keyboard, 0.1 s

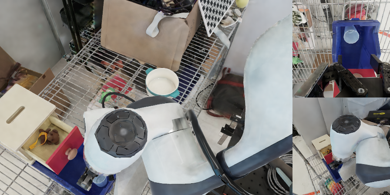R -128 652 214, -28 94 18, -50 2 -86, 60. Camera 847, 0 84 54, 100 0 0

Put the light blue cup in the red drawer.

> d1 f4
